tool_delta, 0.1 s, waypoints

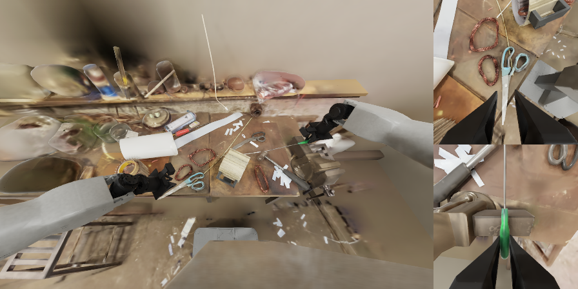R 482 603 404, -10 99 -1, -19 -1 98, 16. L -207 616 188, 44 84 32, 58 0 -82, 32. Base. Camera 726, -1 84 54, 100 1 0

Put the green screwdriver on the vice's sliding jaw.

R500499509501500500484 L500500500500499501501 B500500500
